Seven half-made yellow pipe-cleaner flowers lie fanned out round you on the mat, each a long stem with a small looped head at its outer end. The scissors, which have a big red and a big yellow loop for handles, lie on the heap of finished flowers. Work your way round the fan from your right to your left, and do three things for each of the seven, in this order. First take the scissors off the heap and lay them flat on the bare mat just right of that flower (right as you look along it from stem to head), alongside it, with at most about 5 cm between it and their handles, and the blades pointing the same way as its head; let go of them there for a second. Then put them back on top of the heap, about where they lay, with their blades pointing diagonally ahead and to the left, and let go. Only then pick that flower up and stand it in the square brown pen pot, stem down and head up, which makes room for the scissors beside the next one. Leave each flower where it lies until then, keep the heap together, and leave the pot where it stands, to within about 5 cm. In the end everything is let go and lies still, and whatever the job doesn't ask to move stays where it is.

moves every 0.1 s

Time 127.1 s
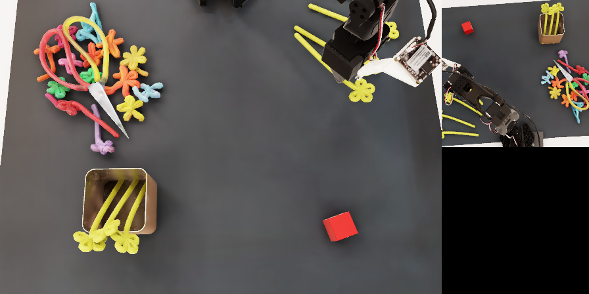C576 R547626305510599489428499431003

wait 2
R499496494498502498500
R497494489496504496500
R494490481494507494500
R493487476491508493500
R491485473490509492500
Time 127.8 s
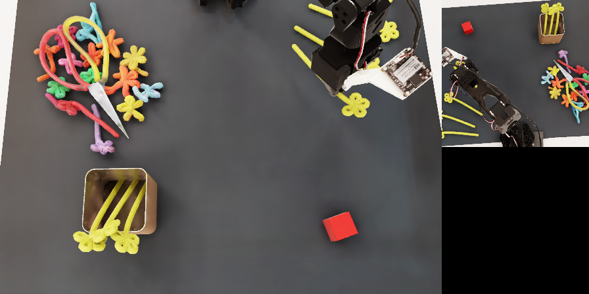C576 R544622298515597480421500439003

R489484473489509493500
R487484473489510493500
R487484473488510493500
R485484474488509494500
R483484475488509495500
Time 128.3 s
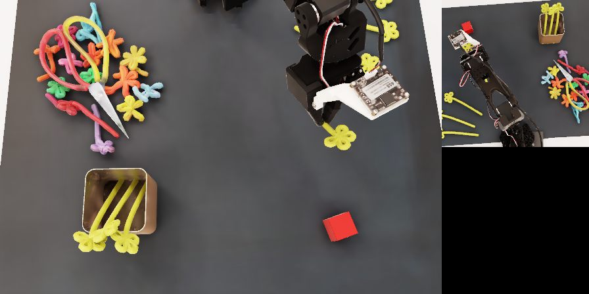C576 R537615284521589459411500454003

R482484475488509496500
R481485476488509496500
R479484477488509497500
R478484478488509497500
R478484479488509498500
